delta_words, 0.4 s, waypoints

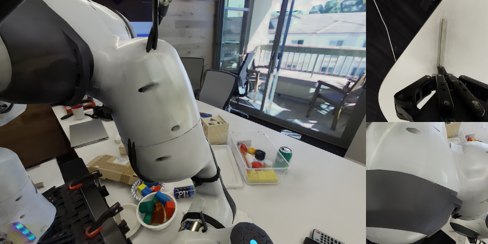R 108 635 158, 1 100 1, 14 -1 99, 4. Camera 655, -1 46 89, 100 2 0

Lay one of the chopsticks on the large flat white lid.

R right 13 up 63 away 167 tipnear 2 ccw 30 tipright 1 close 4
